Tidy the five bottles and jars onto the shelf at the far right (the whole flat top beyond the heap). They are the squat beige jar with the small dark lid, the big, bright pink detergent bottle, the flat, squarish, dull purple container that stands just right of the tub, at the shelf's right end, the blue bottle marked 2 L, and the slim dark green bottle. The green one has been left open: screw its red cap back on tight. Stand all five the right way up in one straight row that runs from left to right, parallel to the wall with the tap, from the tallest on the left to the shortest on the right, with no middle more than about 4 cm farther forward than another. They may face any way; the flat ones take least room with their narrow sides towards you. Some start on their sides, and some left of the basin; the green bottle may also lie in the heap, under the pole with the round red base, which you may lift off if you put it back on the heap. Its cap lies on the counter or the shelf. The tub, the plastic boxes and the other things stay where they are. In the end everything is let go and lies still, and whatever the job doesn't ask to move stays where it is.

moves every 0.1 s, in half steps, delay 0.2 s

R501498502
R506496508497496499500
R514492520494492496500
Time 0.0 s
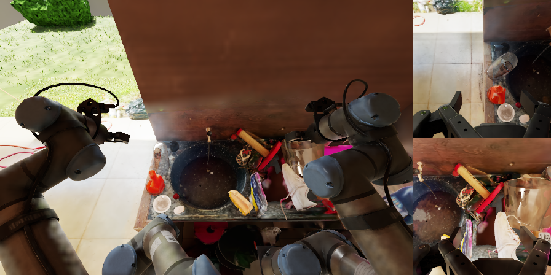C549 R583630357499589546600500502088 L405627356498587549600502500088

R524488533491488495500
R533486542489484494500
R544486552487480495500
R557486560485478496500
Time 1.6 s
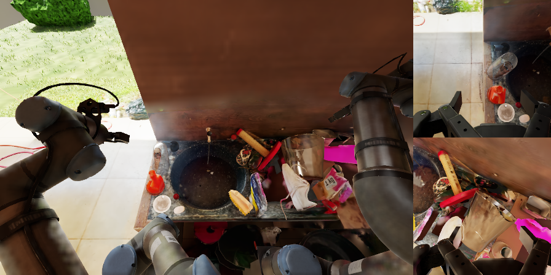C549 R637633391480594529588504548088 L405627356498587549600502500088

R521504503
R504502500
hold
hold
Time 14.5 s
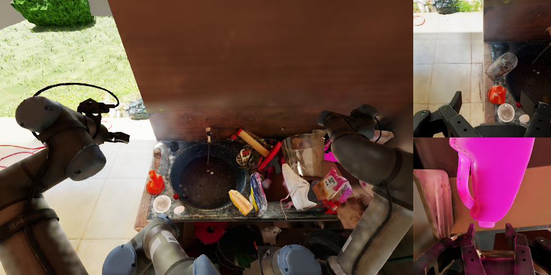C549 R673712408487599501490500401050 L405627356498587549600502500088

R496534500
R496526500
R496528500
R496530500
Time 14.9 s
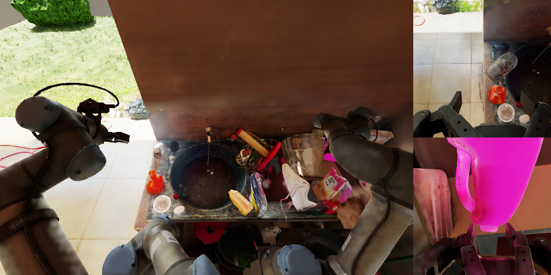C549 R673717409487599501489500401051 L405627356498587549600502500088

R494534501
R496528500
R496518502
R498512501
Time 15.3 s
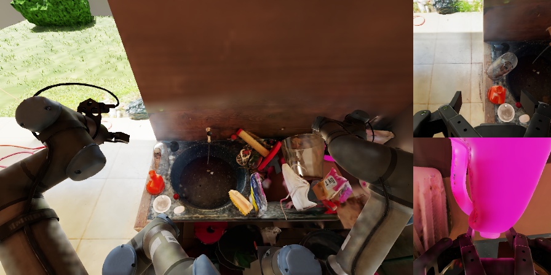C549 R672722409487599501489500401051 L405627356498587549600502500088

R497506499500500500460
R497504499500500500460
R497502499500500500460
R498500501500500500460
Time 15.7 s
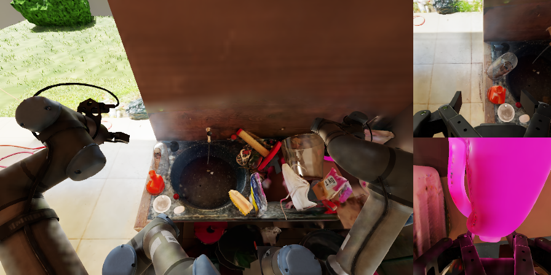C549 R672724409487599501489500401047 L405627356498587549600502500088

R498500501500500500460
R500500500500500500460
hold
hold
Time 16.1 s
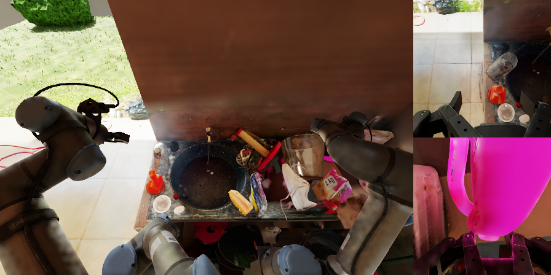C549 R672724409487599501489500401044 L405627356498587549600502500088

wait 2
R503470501
R506440499
R522402499
R537386498502500499460
R552378498502500495460
R559382494499500489461
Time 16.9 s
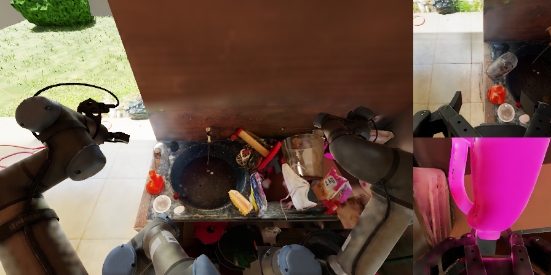C549 R674713408487599501489499401040 L405627356498587549600502500088

R572392493499500483462
R578398492500500480464
R580408491499500478465
R575412491499500478466
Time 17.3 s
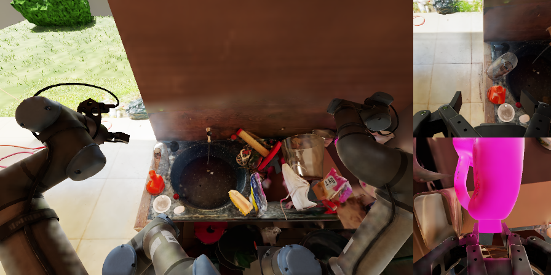C549 R685693407494600500489499401035 L405627356498587549600502500088

R570422494498500477490
R565432494498500477490
R559440494497500479468
R555444494499500483470
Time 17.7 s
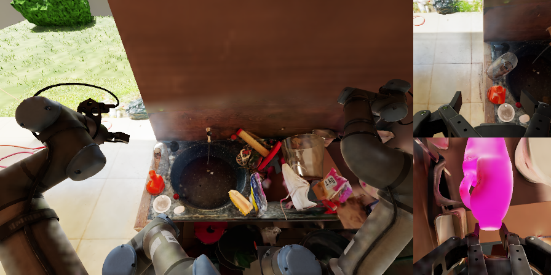C549 R696679406506600499489500401032 L405627356498587549600502500088

R546454494499500487474
R541460494499500487481
R533468495498500492489
R500500500500500500500
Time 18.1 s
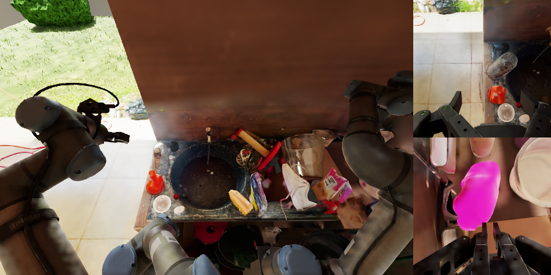C549 R707668405518598498489500401006 L405627356498587549600502500088

R500500500500500500500
hold
R509484500
hold
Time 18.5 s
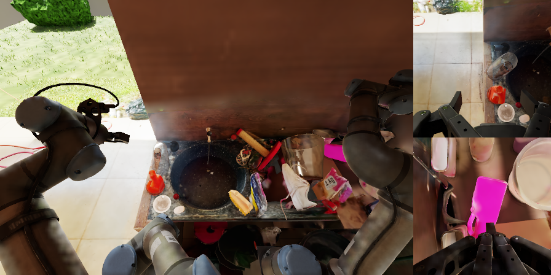C549 R709667405520598498489500401000 L405627356498587549600502500088

hold
hold
hold
R496510502501502502540
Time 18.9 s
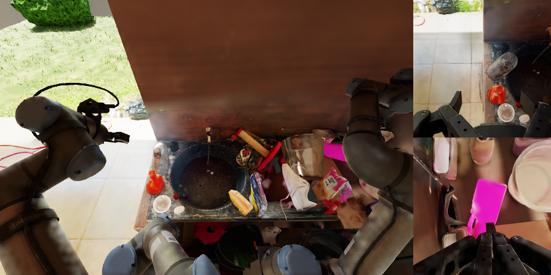C549 R709666405521598498489500401000 L405627356498587549600502500088

R492522502502504504540
R488532503503506505540
R488534503503504505540
R488530503503504505540
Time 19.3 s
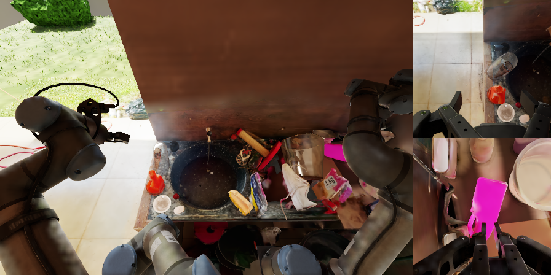C549 R709667405520598498489500401014 L405627356498587549600502500088

R492526502503504505539
R492524502503504505527
R490528502503504505513
R486536502501504506500
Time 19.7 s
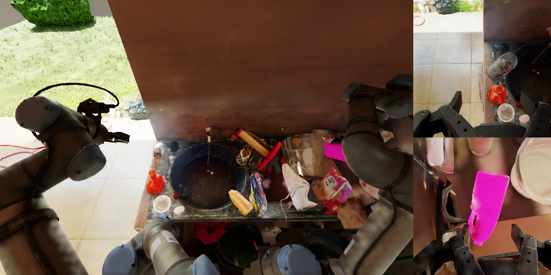C549 R707673406516599499486502401073 L405627356498587549600502500088

R487536501503506505500
R488536503503506505500
R490530502503504505500
R490526502503504505500
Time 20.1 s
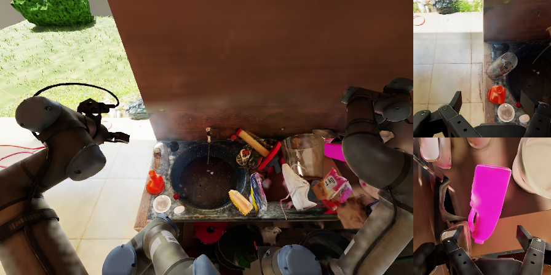C549 R704678406513599500483503402080 L405627356498587549600502500088

R490532502501504506500
R488538503501506506500
R488536503501504506500
R487538501503504505500
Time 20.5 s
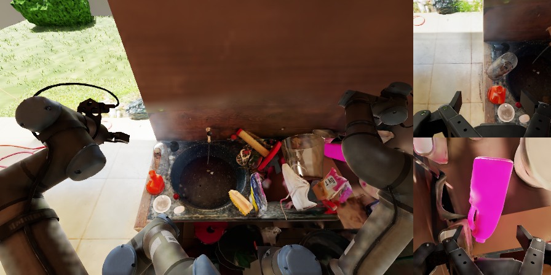C549 R703682407510600502480503402080 L405627356498587549600502500088

R492530502503504505500
R492530502503504505500
R490530502501504506500
R488534503501504506500
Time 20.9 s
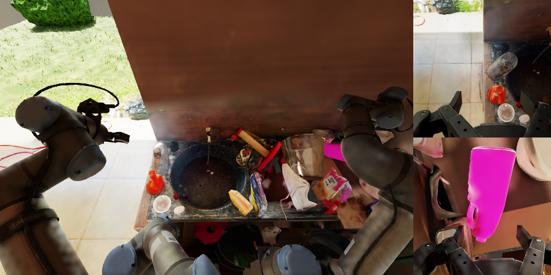C549 R701688407506600503478504403080 L405627356498587549600502500088

R488534503501506506500
R490530502502504504500
R492530502502504504500
R494524501
